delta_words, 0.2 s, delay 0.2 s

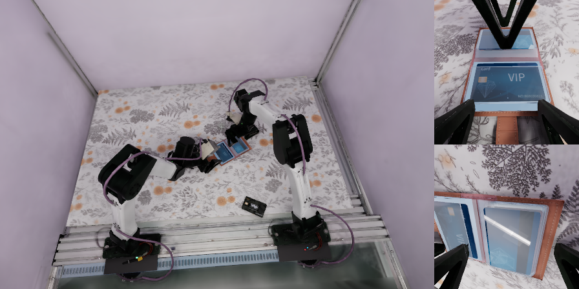R 76 883 522, -22 96 -15, 81 27 52, 93. L -29 896 458, 72 53 44, 52 0 -86, 70. Camera 912, -2 87 50, 100 2 0

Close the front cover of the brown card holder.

R down 6 near 2 tipnear 1 tipright 1 open 1 L left 2 down 6 near 2 tipnear 1 tipleft 1 close 1
